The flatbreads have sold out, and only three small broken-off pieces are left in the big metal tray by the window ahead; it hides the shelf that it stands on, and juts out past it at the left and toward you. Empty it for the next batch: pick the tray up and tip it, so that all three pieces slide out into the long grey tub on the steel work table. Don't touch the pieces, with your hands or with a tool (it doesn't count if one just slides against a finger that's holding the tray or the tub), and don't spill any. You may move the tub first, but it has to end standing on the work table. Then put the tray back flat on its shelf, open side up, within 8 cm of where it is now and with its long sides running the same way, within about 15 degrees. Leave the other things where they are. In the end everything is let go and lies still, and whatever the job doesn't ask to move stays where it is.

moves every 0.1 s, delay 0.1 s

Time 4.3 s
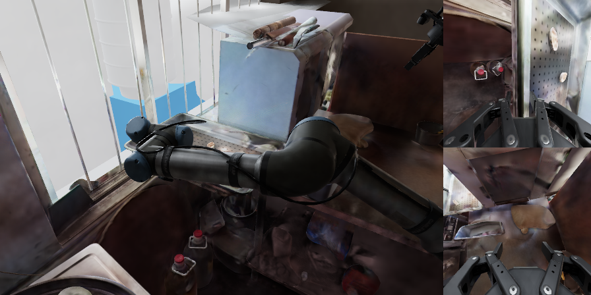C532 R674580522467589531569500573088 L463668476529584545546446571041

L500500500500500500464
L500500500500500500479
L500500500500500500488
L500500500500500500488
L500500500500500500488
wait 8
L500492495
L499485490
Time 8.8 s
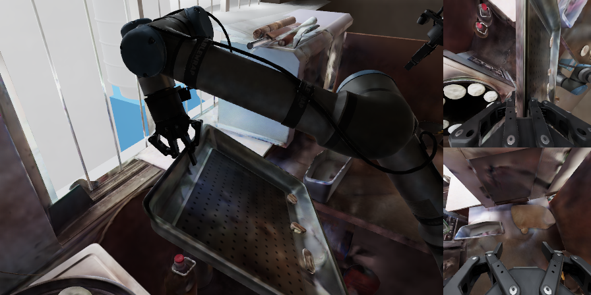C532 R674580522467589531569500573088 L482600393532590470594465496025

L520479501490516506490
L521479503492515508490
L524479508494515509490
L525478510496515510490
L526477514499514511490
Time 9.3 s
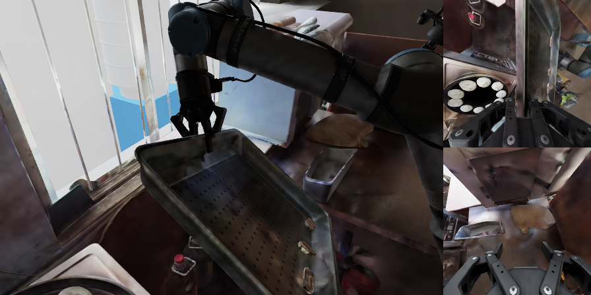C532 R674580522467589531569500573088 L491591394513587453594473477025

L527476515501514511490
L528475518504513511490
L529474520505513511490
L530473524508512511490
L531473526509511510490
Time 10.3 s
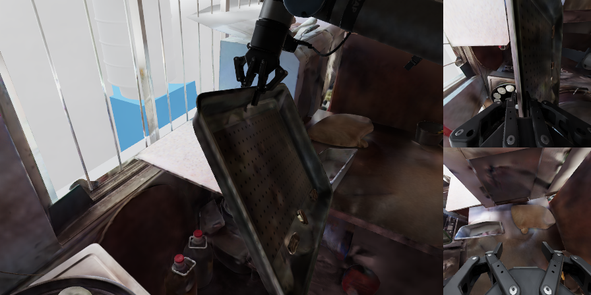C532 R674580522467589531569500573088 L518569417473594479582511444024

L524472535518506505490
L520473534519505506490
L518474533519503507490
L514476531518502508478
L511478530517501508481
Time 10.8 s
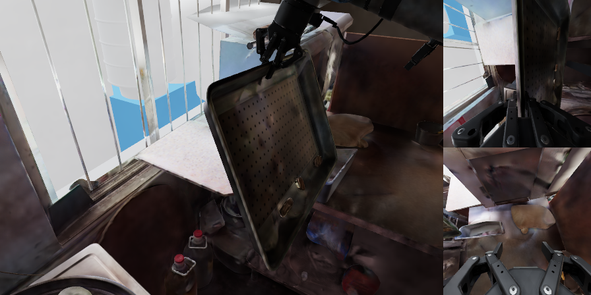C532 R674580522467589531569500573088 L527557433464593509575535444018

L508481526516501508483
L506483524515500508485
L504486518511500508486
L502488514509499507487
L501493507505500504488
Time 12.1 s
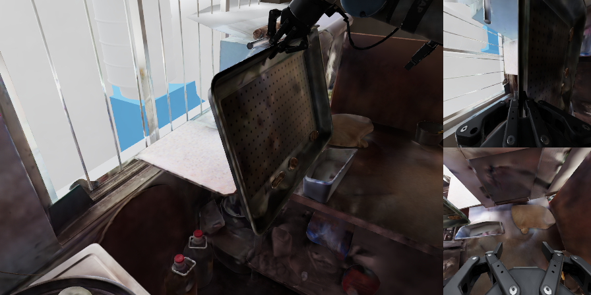C532 R674580522467589531569500573088 L531549445452581532568558456012

hold
hold
L500498500497500499490
L500497500495500499490
L500495500491500498490
L500495500488500498490
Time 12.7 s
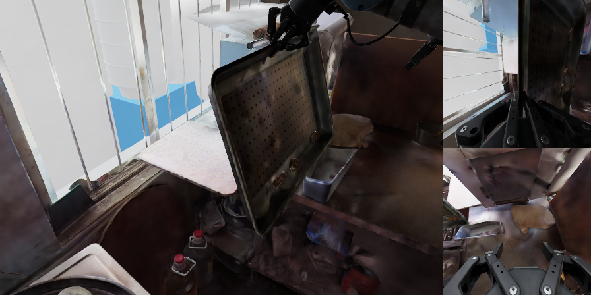C532 R674580522467589531569500573088 L531548445452583528569556453012

L500494500484499498490
L500494499482499498490
L500494499480498498490
L500494499480498499490
L500495500481498500490
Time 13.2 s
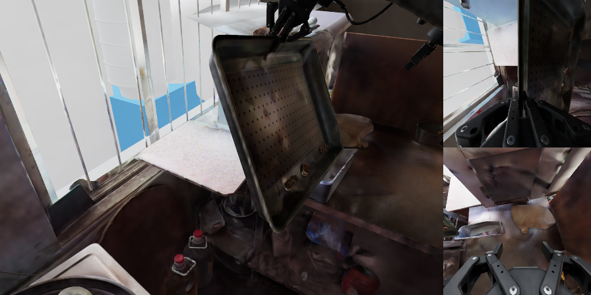C532 R674580522467589531569500573088 L531545444454589505571540442012

L500494499482497500490
L500495499484497500490
L500496500486497501490
L500498500489498501490
L499497500491499501490
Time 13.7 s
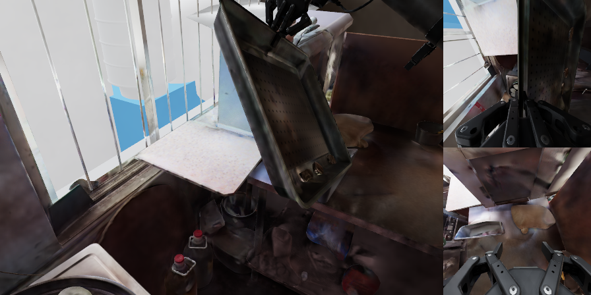C532 R674580522467589531569500573088 L531542444454586480574525437012

L500498499493499501490
L500497500495500501490
L500498500496500502490
L499497500496500502490
L500498500496500502490
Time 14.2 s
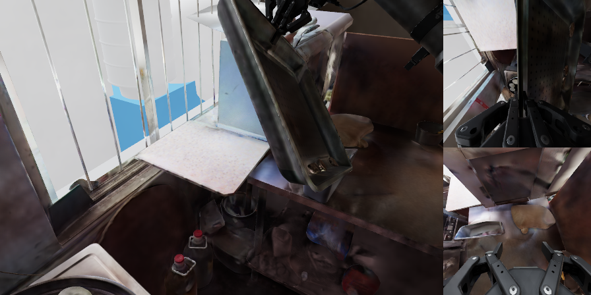C532 R674580522467589531569500573088 L531540444452583472574521436012

L500498500497500501490
L500498500
L500497500
hold
hold
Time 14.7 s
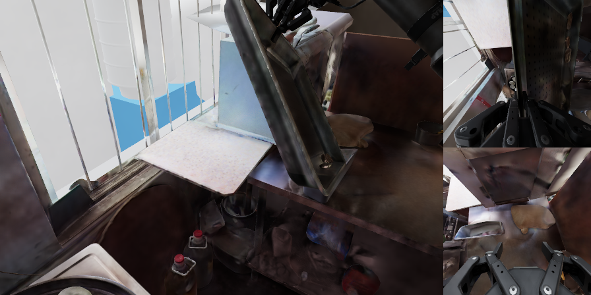C532 R674580522467589531569500573088 L531538444451582470574521436014

hold
hold
hold
hold
hold
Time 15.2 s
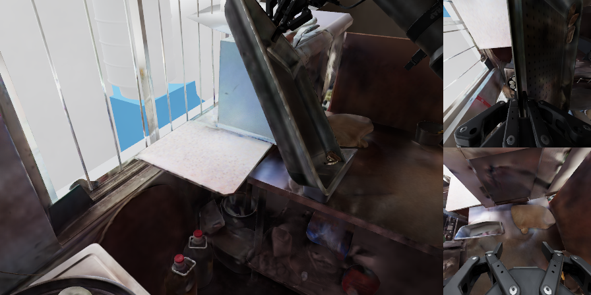C532 R674580522467589531569500573088 L531539444451582470574520435014

hold
L500504501503500498490
L500507501506501496490
L501512502511501495490
L501513501512501495490
L501512501511501496490
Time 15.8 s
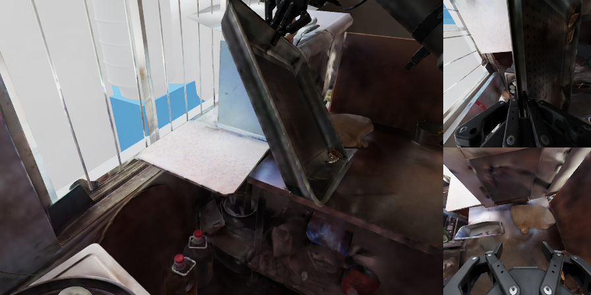C532 R674580522467589531569500573088 L531542445454586477574522436014

L501512501510501497490
L501513502511502498490
L501515502512502498490
L501513502511502498490
L501512502509501499490
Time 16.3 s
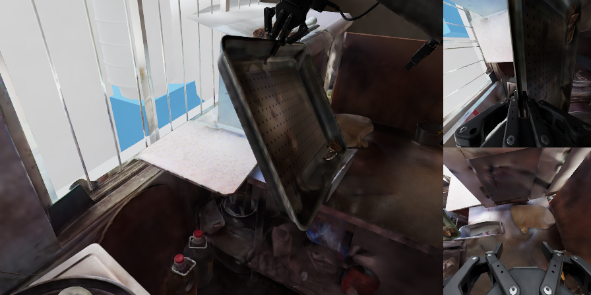C532 R674580522467589531569500573088 L531548446458590494573530439014

L501511502509500500490
L501510502508500500490
L501507501506500500490
L500506501505501500490
L500506501505501500490
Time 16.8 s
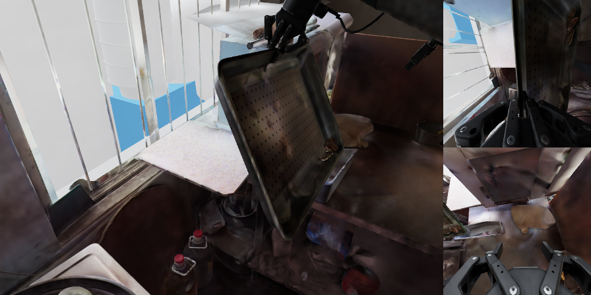C532 R674580522467589531569500573088 L532553447458591505573536442014

L500507501506501500490
L501506501505500501490
L500506501504500501490
L500504501504500501490
L501504501504500500490
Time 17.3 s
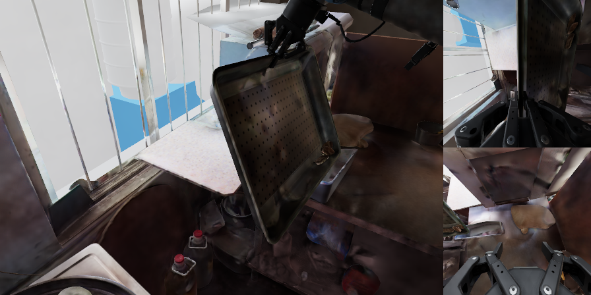C532 R674580522467589531569500573088 L532556447458590511572541444013

L501503500504500500490
L500503501503500500490
L500502501
L500502501502500501490
L501502500
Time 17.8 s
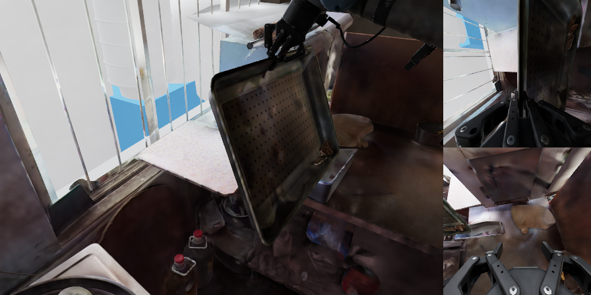C532 R674580522467589531569500573088 L532558448458589515572543445013

L501502500503500501490
L500502500
L500502501
L500502501502500501490
L500502501
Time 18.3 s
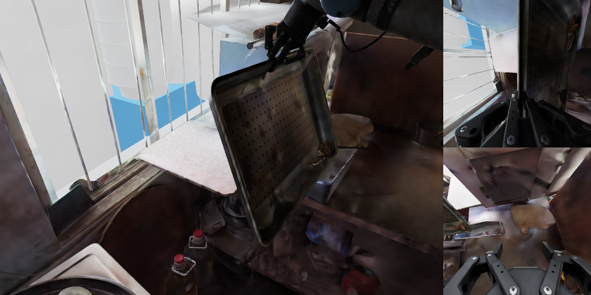C532 R674580522467589531569500573088 L532559448457588517571545446013

L501502500503500501490
L500501500
L500502500
L500502501502500500490
L500502501
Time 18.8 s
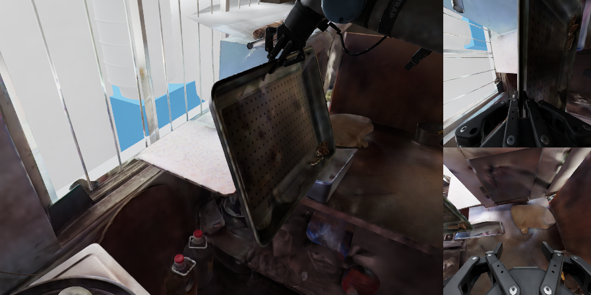C532 R674580522467589531569500573088 L532560448456588519571547447013

hold
hold
hold
hold
hold
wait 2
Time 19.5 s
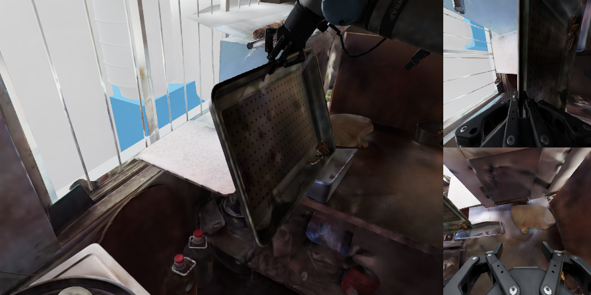C532 R674580522467589531569500573088 L532561449456587521571548448013

hold
L506498499502500503490
L511496499505499505490
L516494498506499506490
L511495499504499504490
L511497499503500504490
L512498500504500505490
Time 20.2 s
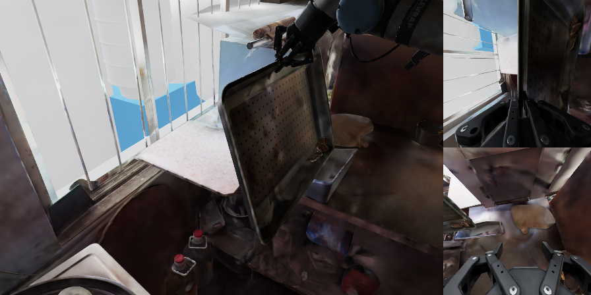C532 R674580522467589531569500573088 L536559448450583525568556452012

L516497499506500506490
L512497500504499504490
L512498500503499504490
L513499500503499504490
L516499499505499505490
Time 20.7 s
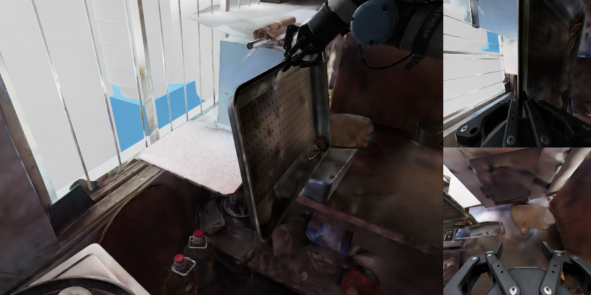C532 R674580522467589531569500573088 L542558448444577530564563457012

L511499500504499503490
L511500499503500503490
L510500498502500504490
L513500496503500505490
L511499497503500504490
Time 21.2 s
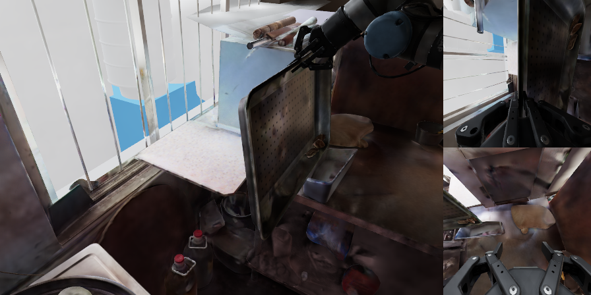C532 R674580522467589531569500573088 L547558447439572534560569461012

L507500498
L506499498501500502490
L506499497501500502490
L507498496502500503490
L506498496
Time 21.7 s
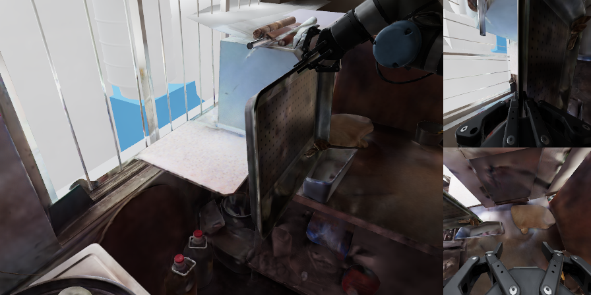C532 R674580522467589531569500573088 L551558445436568536558573463012

L506498497501500502490
L506499497501500502490
L505499498
L504499498
L503499498501500501490
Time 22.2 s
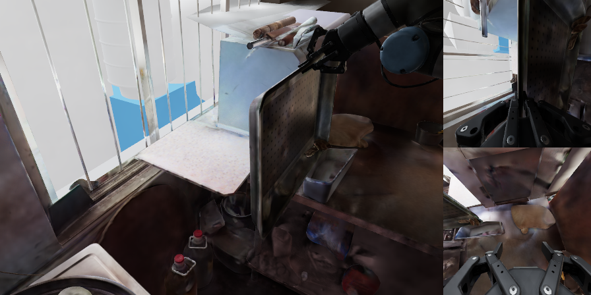C532 R674580522467589531569500573088 L553557444435566537555575464012

L503500498
L503499498501500502490
L503499499
L503499499
L503499499
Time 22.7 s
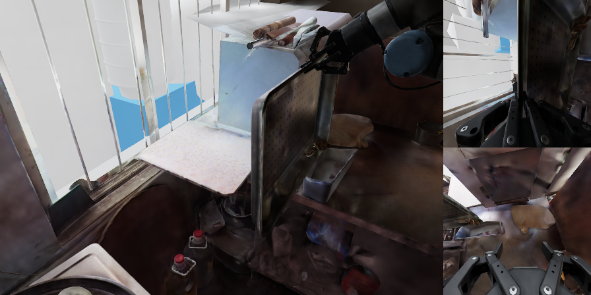C532 R674580522467589531569500573088 L554557443433564538554577465012

L503499499501500501490
L503500498
L502500499
L502500499500500501490
L503500499
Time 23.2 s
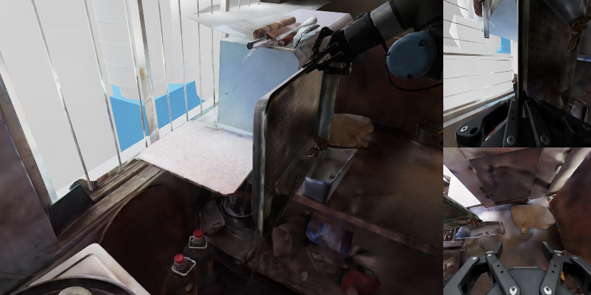C532 R674580522467589531569500573088 L555557442433563539554577466012

L503499499501500502490
L503499499
L502499499
L502499499
hold
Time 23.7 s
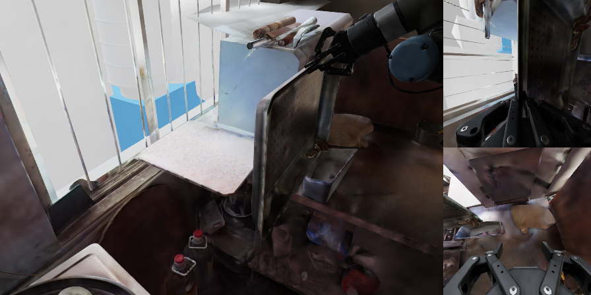C532 R674580522467589531569500573088 L556557442432562539552579467012

hold
hold
hold
hold
hold
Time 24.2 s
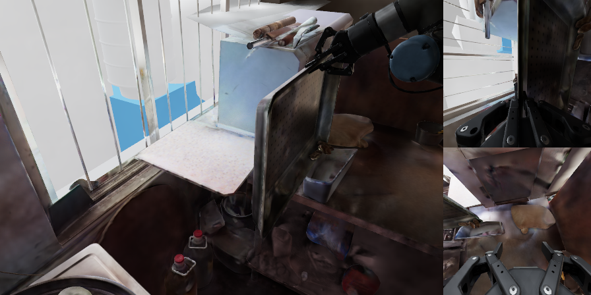C532 R674580522467589531569500573088 L557557442432562539552579467012

hold
hold
hold
hold
hold
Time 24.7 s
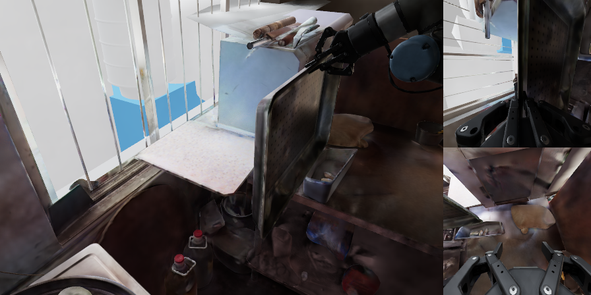C532 R674580522467589531569500573088 L557557442432562539552579467012

hold
hold
L498499497500498499490
L497497494500496499490
L495492489500493497490
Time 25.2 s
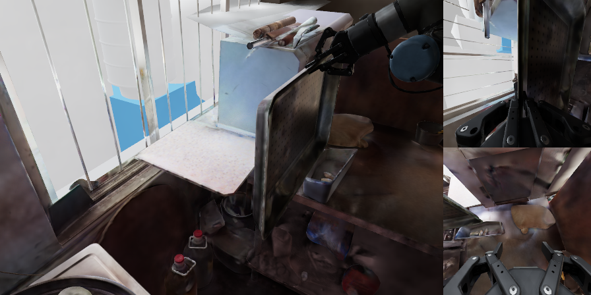C532 R674580522467589531569500573088 L557557441432562538553578467012

L494489487500491497490
L492486484500489495490
L490486481500488495490
L489484478501486494490
L488484477501484494490
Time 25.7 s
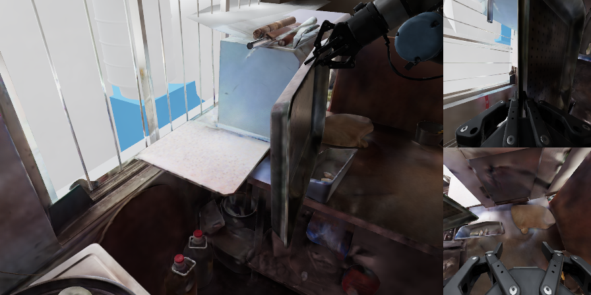C532 R674580522467589531569500573088 L553552434431567527563574476012

L487482476501483494490
L486481475501482493490
L485480474502481493490
L484480474503481493490
L483480473504481493490
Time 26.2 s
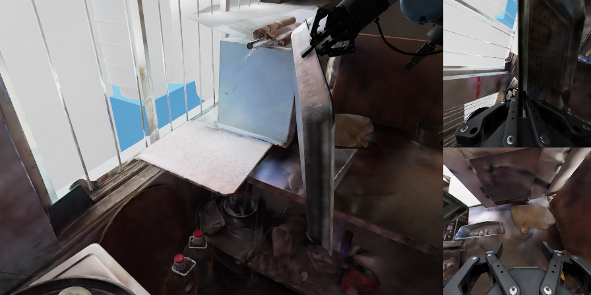C532 R674580522467589531569500573088 L548544423434574509574567497012

L483480473505480493490
L483479474506479493490
L482479475506480493490
L481479475506480493490
L481480476506480493490
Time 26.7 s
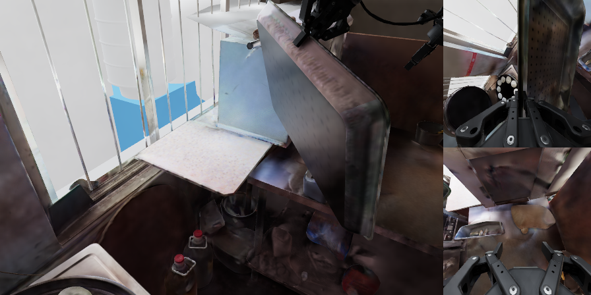C532 R674580522467589531569500573088 L540535411442581495578557526012

L481481477507480493490
L481481478508481493490
L481482479508481494490
L482482480508481494490
L483484482508482495490
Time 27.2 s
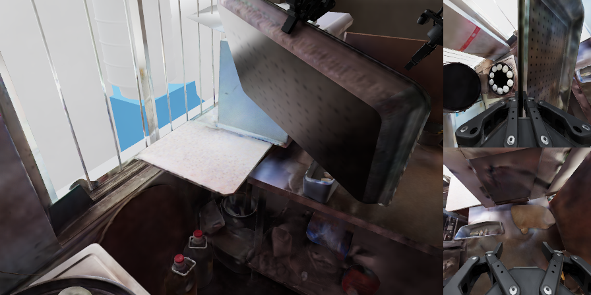C532 R674580522467589531569500573088 L531526401454588489570544555012

L484485484508483495490
L486487487507485496490
L487488488507486496490
L490491491505489497490
L492493493504491497490
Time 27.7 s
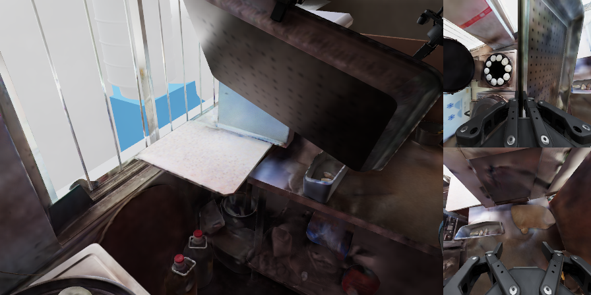C532 R674580522467589531569500573088 L525520394463592488557532576012

L496496497502496498490
L498498498
hold
hold
hold
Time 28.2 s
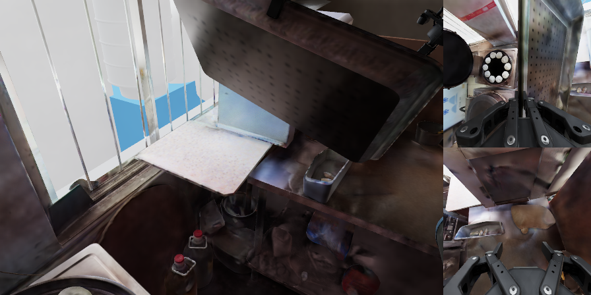C532 R674580522467589531569500573088 L523519393466593489553529580012

hold
L493506506501500499490
L474524523504500496490
L449552548507499491490
L428581570510499487490
L417607585512498483490
L445575558509499489490
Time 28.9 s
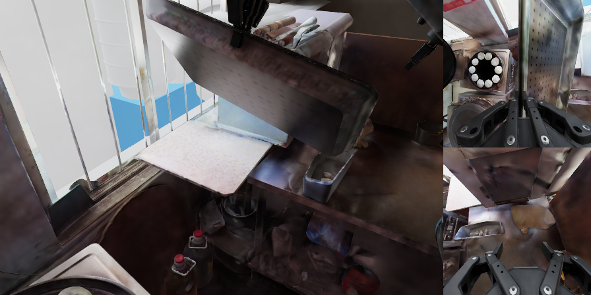C532 R674580522467589531569500573088 L504540411477597497555515582012

L447587560509498487490
L445607567510498485490
L453596559509498486486
L463596554509497487486
L467603554509496486485
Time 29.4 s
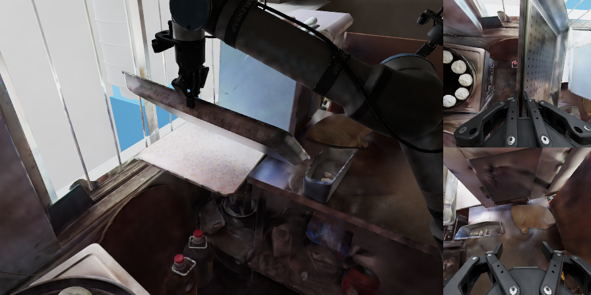C532 R674580522467589531569500573088 L479582439498599512553491584016

L472592547507497487483
L482577537506497489484
L487568529505497491488
L489570529505497491488
L496532512502499496488
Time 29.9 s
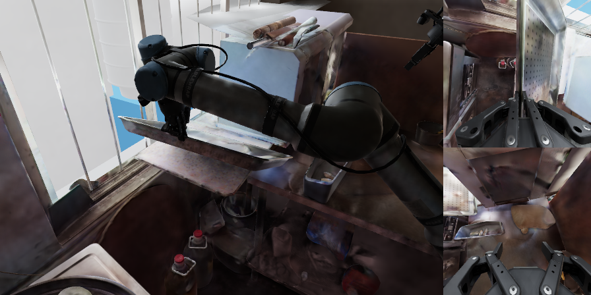C532 R674580522467589531569500573088 L469621458515596524545472585012

L500510503
L501503501
L501503500
L501503500
L501502500
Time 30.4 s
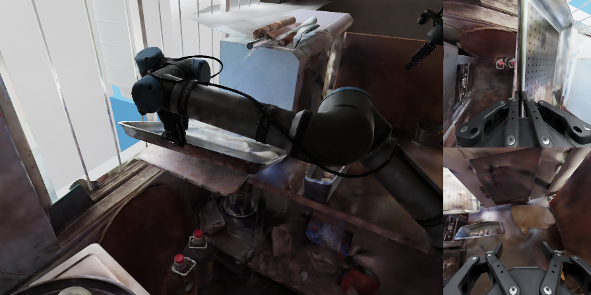C532 R674580522467589531569500573088 L468626460517595525544470585013

hold
hold
hold
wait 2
L499506498502500499490
L498511496503500498490
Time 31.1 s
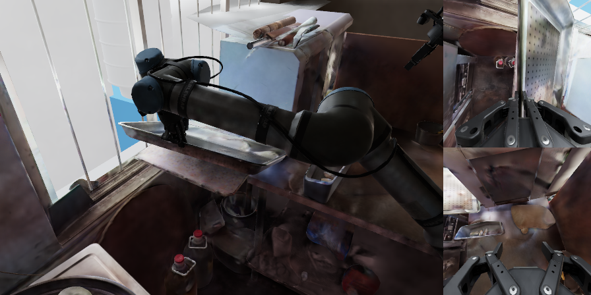C532 R674580522467589531569500573088 L468627460518595525544470585013

L498510496503500498490
L498507496503500499490
L498510497504500499490
L498514496505500498490
L498513496505500497490
